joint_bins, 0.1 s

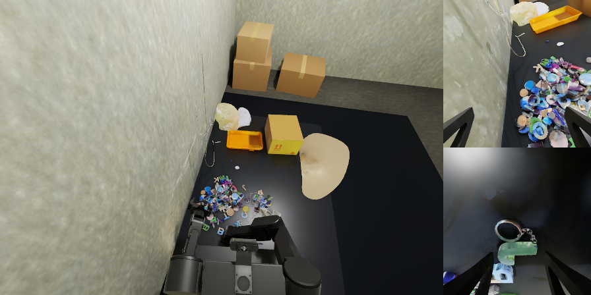R joints -45 2 119 -61 118 9 -38, 288 52 24, 4 17 -99, -96 28 0, 57. L joints -5 -11 -6 104 -6 -1 -32, 434 222 281, 92 0 -40, -13 -95 -29, 99. Camera -53 69 1472, 62 3 -79, 5 -100 0

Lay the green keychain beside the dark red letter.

128 128 128 128 128 128 128 149 128 128 128 128 128 128 128 253
